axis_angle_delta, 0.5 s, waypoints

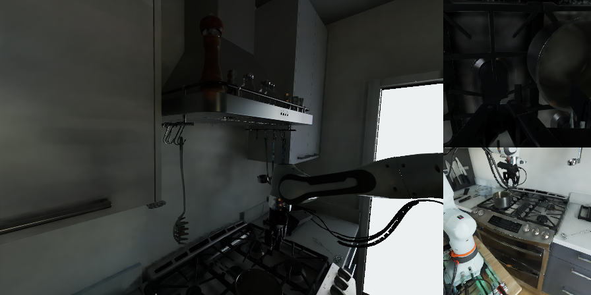R 487 201 240, -6 17 -98, -31 93 18, 55. Camera -6 688 703, 89 -45 -9, -45 -89 2

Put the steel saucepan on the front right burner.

position: -0.5 1.7 -11.0; rotation: 0.33 0.70 0.64 0.2; gripper: 5.5
